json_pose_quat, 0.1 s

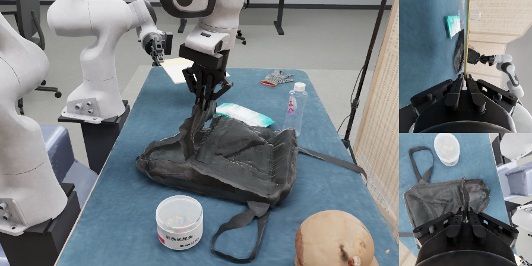R 389 -69 214, -17 1 -99, -93 34 16, 7. L 184 391 152, 40 -90 -17, 16 -11 98, 6. Camera 466 -835 601, -9 85 -52, 99 11 0
{"right": {"position": [0.389, -0.069, 0.214], "rotation": [0.065, 0.572, -0.816, -0.053], "gripper": 0.007}, "left": {"position": [0.184, 0.391, 0.152], "rotation": [0.636, 0.739, 0.197, 0.102], "gripper": 0.006}}

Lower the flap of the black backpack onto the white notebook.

{"right": {"position": [0.393, -0.071, 0.235], "rotation": [0.076, 0.581, -0.805, -0.097], "gripper": 0.000}, "left": {"position": [0.191, 0.384, 0.158], "rotation": [0.640, 0.751, 0.156, 0.040], "gripper": 0.000}}
